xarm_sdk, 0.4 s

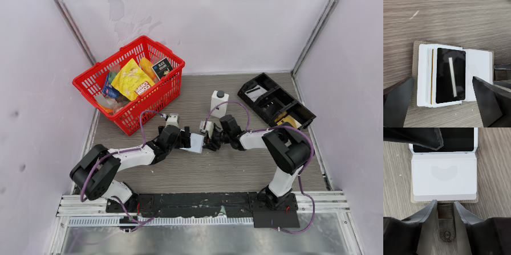R 278 -28 19, 20 80 -56, 97 -24 1, 27. L 294 93 53, 76 -25 -60, -16 -97 20, 87. Camera -171 10 952, 50 2 -86, -1 -100 -3
right.set_servo_cartesian([278.0, -28.4, 18.9, 179.0, -55.9, 77.0])
right.set_gripper_position(261)
left.set_servo_cartesian([293.5, 93.3, 52.6, 161.4, -51.0, 4.9])
left.set_gripper_position(850)

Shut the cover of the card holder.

right.set_servo_cartesian([275.9, -29.8, 16.0, 180.0, -55.1, 76.3])
right.set_gripper_position(271)
left.set_servo_cartesian([295.1, 80.0, 86.7, 141.1, -46.8, 18.8])
left.set_gripper_position(722)
